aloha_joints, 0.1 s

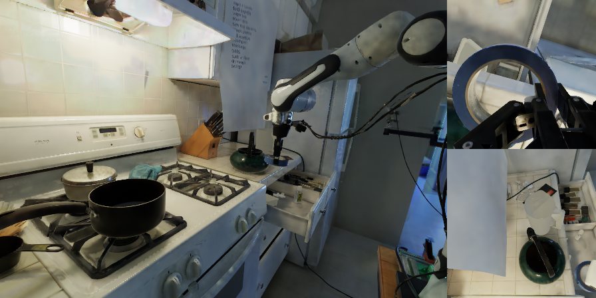R joints -4 15 -20 -109 5 123 -43, 561 -243 303, 0 -1 -100, -29 96 -1, 18. Camera 259 671 544, 53 -82 -22, -83 -55 8
[-0.074, 0.255, -0.356, -1.902, 0.092, 2.148, -0.752, 0.20]

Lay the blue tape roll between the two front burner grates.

[0.070, 0.356, -0.275, -1.768, 0.058, 2.086, -0.716, 0.00]
